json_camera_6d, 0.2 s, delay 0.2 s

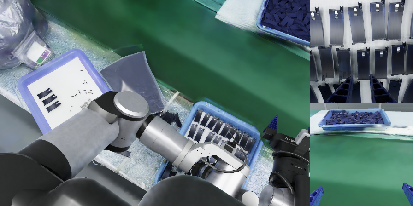R 440 65 811, 37 -74 56, 92 36 -14, 103. L 166 244 821, 8 21 97, 84 51 -18, 24. Camera 898, 0 -34 -94
{"right": {"position": [0.440, 0.065, 0.811], "rotation": [0.097, -0.568, -0.818, 0.924, 0.356, -0.138], "gripper": 0.103}, "left": {"position": [0.166, 0.244, 0.821], "rotation": [0.533, -0.835, 0.138, 0.842, 0.507, -0.184], "gripper": 0.024}}

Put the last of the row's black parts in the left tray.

{"right": {"position": [0.440, 0.065, 0.811], "rotation": [0.097, -0.568, -0.818, 0.924, 0.356, -0.138], "gripper": 0.103}, "left": {"position": [0.169, 0.243, 0.820], "rotation": [0.538, -0.834, 0.121, 0.838, 0.514, -0.184], "gripper": 0.024}}
